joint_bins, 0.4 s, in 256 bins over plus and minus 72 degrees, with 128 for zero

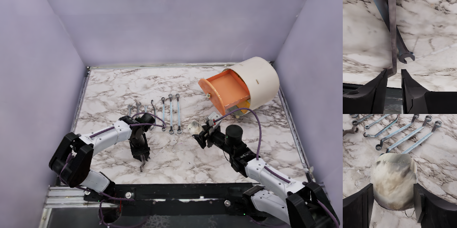R joints 32 63 23 25 -18 -6, 267 -77 139, 61 75 -25, 77 -63 1, 54. L joints -32 85 49 -53 1 -52, 167 168 33, 1 -2 -100, 35 -94 2, 22. Camera -150 -16 954, 52 7 -85, 9 -100 -3

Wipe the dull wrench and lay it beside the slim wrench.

128 128 128 128 128 128 138 128 129 128 128 128 128 62
